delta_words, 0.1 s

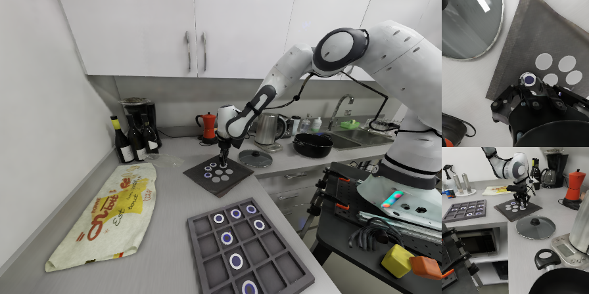R 29 470 698, 1 100 -1, -34 -1 -94, 35. Camera 498, 1 46 89, 100 -2 0

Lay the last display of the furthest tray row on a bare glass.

R left 4 down 10 away 3 tipaway 0 close 35
